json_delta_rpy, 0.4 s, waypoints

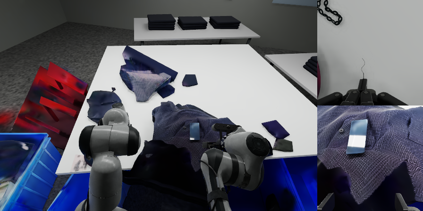R 348 -261 395, 46 3 -89, 1 -100 -3, 89. L 570 317 53, -1 0 -100, 73 -68 -1, 0. Camera -61 8 1096, 69 5 -72, 9 -100 2

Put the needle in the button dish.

{"left": {"position": {"x": -84.7, "y": 47.2, "z": 8.1}, "rotation": {"roll": -0.6, "pitch": -0.5, "yaw": -1.0}}}
